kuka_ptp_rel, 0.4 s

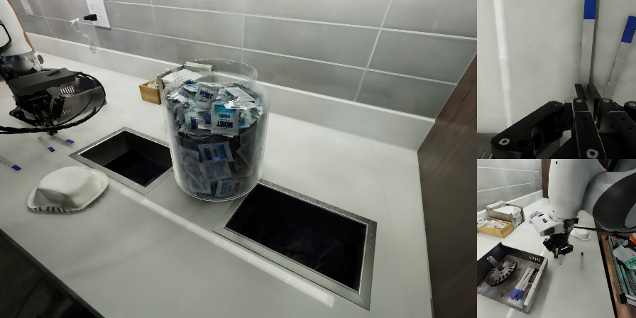R joints 18 7 13 -140 -3 148 -63, 411 251 22, -1 0 -100, -99 -10 1, 9. Camera 224 -541 395, 66 43 -61, 56 -83 3

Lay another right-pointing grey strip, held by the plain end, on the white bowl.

PTP_REL {A1 0.45, A2 -4.43, A3 -0.36, A4 1.15, A5 1.21, A6 -5.32, A7 28.65}
GRIP(0.0)
